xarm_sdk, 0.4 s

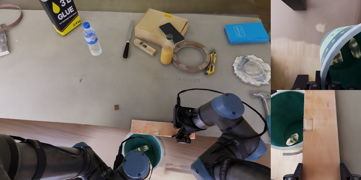R 306 -103 22, 1 39 -92, 100 -1 1, 60. L 132 33 -69, 0 0 -100, 100 -1 0, 9. Camera 86 7 759, 48 10 -87, 10 -99 -5
right.set_servo_cartesian([306.3, -103.4, 21.7, 179.4, -22.9, 89.9])
right.set_gripper_position(581)
left.set_servo_cartesian([132.1, 32.7, -69.3, 179.7, 0.0, 89.6])
left.set_gripper_position(89)

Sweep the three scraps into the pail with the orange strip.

right.set_servo_cartesian([332.3, -85.3, 31.1, 179.3, -22.4, 91.3])
right.set_gripper_position(193)
left.set_servo_cartesian([136.0, 51.7, -69.4, 179.8, 0.0, 101.9])
left.set_gripper_position(0)
